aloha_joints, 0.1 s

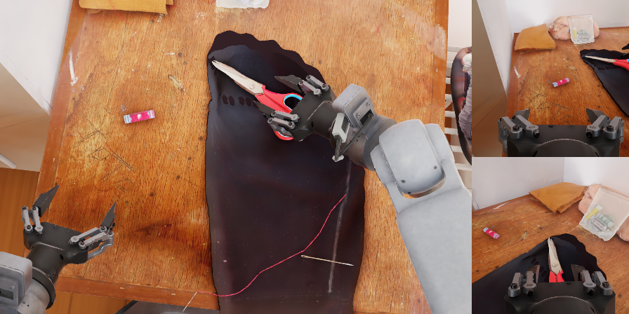R joints -52 60 -1 85 10 -21 -38, 493 -51 58, 44 66 -61, 83 -56 1, 53. L joints 114 -75 -28 -123 -10 16 -3, 283 199 100, 78 -14 -61, -15 -99 3, 90. Camera 137 -43 1118, 22 3 -97, 13 -99 0
[1.997, -1.313, -0.492, -2.155, -0.170, 0.286, -0.050, 1.00, -0.908, 1.055, -0.011, 1.488, 0.168, -0.367, -0.662, 0.59]

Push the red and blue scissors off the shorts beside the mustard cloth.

[1.997, -1.313, -0.492, -2.155, -0.170, 0.286, -0.050, 1.00, -0.840, 1.075, -0.045, 1.410, 0.157, -0.341, -0.713, 0.56]
